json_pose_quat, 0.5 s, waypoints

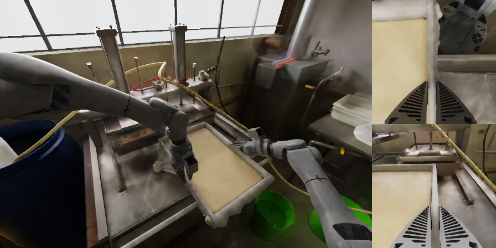R 684 -248 103, 70 44 -57, 52 -85 -2, 18. L 459 21 108, 0 -12 -99, -49 86 -10, 19. Base. Camera 52 25 712, 81 0 -59, 0 -100 0
{"right": {"position": [0.684, -0.248, 0.103], "rotation": [0.133, -0.854, -0.236, -0.445], "gripper": 0.018}, "left": {"position": [0.459, 0.021, 0.108], "rotation": [0.013, 0.254, -0.965, 0.058], "gripper": 0.019}, "base": [0.000, 0.000, 0.000]}

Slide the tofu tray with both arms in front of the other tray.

{"right": {"position": [0.696, -0.267, 0.103], "rotation": [0.132, -0.854, -0.236, -0.445], "gripper": 0.016}, "left": {"position": [0.470, 0.004, 0.109], "rotation": [0.011, 0.258, -0.964, 0.059], "gripper": 0.017}}
